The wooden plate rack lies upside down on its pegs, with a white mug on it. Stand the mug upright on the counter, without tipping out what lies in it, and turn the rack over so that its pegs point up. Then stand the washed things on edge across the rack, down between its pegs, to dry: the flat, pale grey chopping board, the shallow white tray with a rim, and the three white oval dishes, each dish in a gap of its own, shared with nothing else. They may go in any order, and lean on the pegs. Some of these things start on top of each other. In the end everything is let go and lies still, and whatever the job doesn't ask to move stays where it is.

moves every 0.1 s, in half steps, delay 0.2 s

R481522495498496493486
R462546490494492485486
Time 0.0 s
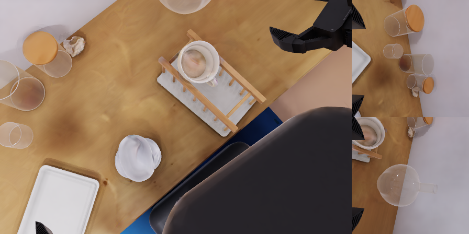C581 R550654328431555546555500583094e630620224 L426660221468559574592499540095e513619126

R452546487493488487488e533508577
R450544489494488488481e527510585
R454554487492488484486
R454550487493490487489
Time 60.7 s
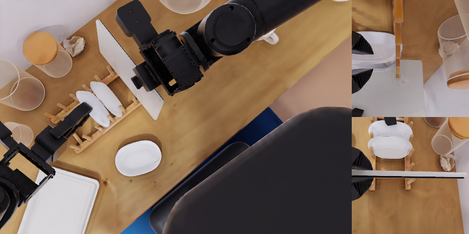C581 R481684299465593511576521562011e579611327 L447701285551542575535410527024e417605187

R502502501500500500516 L475472455492494501500
R503504500498500499507 L501478476485490503500
R504504498 L521486486472484506500
R512476497 L529480492472484503500
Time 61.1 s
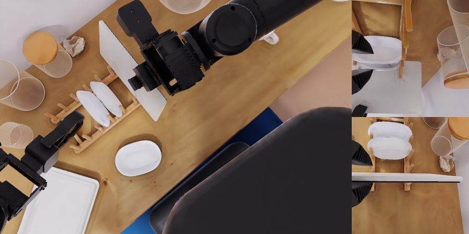C581 R481684299464593511575522562026e580611327 L443697278547549574535413535025e416601179

R522448495 L528478497478486503500
R518440494 L520484498483488502500
R518440496 L521484496480488502500
R524436501 L521486493476486504500
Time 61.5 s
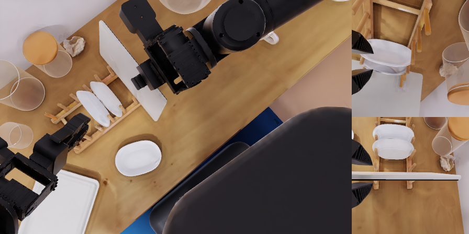C581 R484680298465593510576522562027e582609327 L447695276538563568533422554025e416597173

R519444505 L520482498483488505500e503500487
R534468514 L521484496483488502500e503504490
R555484523 L521488493478486503500
R554490525 L522488495482490504500
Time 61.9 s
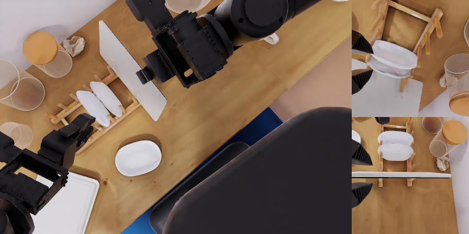C581 R489667299464593510575522562027e588604329 L451693275529575560528434569025e416595171

R553488524 L524488499482490504500
R561490526 L522490495478486503500
R555492528 L524488499483488502500
R527496511 L524494496479488504500
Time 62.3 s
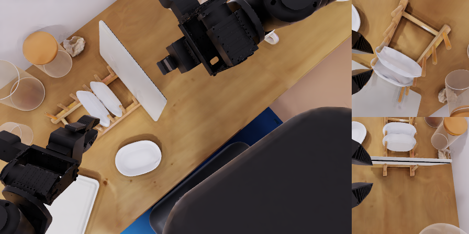C581 R500665304464593510575522562027e600598328 L454692273521584549522447582025e416596173

R506498502 L526502493472484506500
L534506496471482505500
L535514494469482504500e511542567
L535522492469482504500e518552568
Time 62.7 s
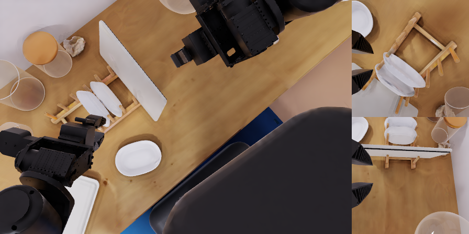C581 R505664306464593510575522562027e607595326 L457692271514592537515461591025e415597180

L533528493471480505500
L530530491468482505505
L529530492468482505505
L526532493469480506506e543556562
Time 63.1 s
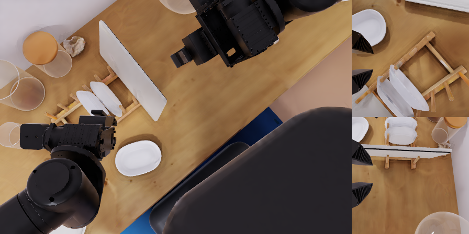C581 R505664306464593510575522562027e607595326 L464697269505599514501486599025e419607197

L529534492469480506500e549558557
L521524493482488501500
L515518497486490502500
L511520493481486505500
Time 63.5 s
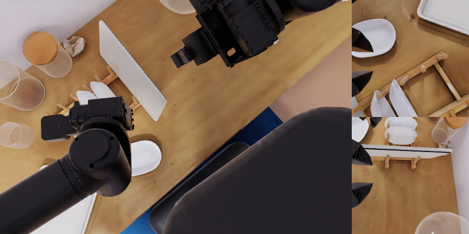C581 R505664306464593510575522562027e607595326 L468702267501600494489506599031e426615210

L521520493479488504500
L509514495489494501500
L505512497492496501500
L507512495490494503500
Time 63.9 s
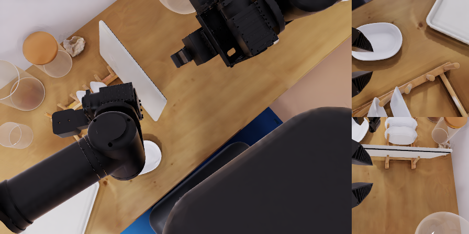C581 R505664306464593510575522562027e607595326 L472705266500598481480518596031e432618218

L508512496490494503500
L508512493490496503500
L505510494490496503500
L507510495490496503500
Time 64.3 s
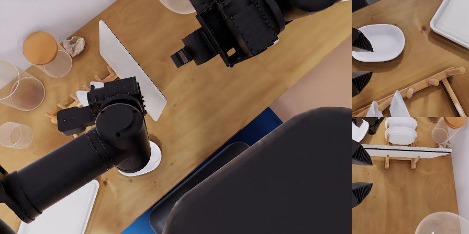C581 R505664306464593510575522562027e607595326 L473707266500597476477523594031e434619221

L505510494492494501500
L504508495494496501500
L501504496
hold
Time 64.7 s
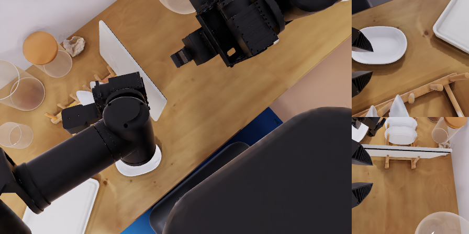C581 R505664306464593510575522562027e607595326 L475709265500595470473529592031e437620224

hold
hold
L501530488
L502558481
L501552480
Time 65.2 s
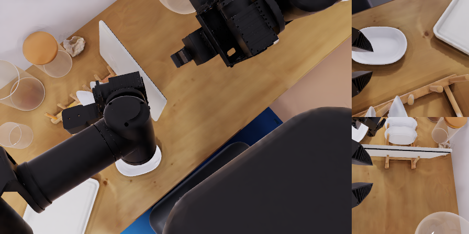C581 R505664306464593510575522562027e607595326 L475710265500595470472529592031e438621224

L500530487
L499520494
L498512496502502501468
L498506499500502503468
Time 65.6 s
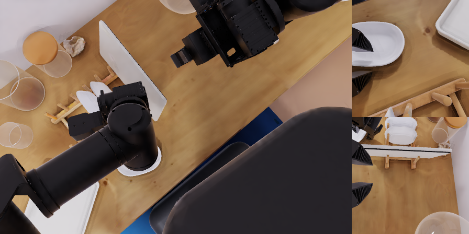C581 R505664306464593510575522562027e607595326 L475717262500595469472530591031e440624222

L497502500502500501477e504508495
L497502500500500500491e502508494
L497502500500500500491
L497502500500500500491
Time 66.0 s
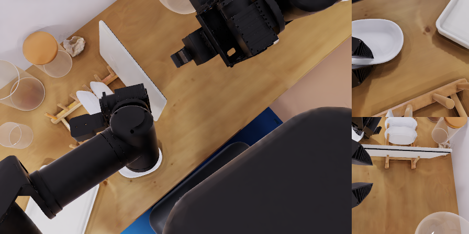C581 R505664306464593510575522562027e607595326 L475719262499595469473529592009e440625222

L496456502512508497491
L498410503522518495491
L491402508529522492493
L486422512530524491500
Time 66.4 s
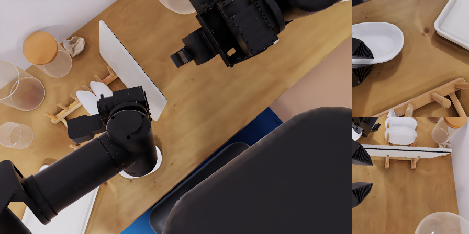C581 R505664306464593510575522562027e607595326 L475716261500596472475527593008e438625220

L479444511530524491500
L478452515531524489500
L477458513530524491496
L472456513530522491496
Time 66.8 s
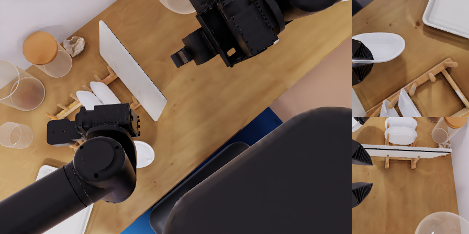C581 R505664306464593510575522562027e607595326 L472700263504600495494505600004e425615206

L473456515530522491496
L470456515532522492496
L472458513531522494496
L469458511529522492496
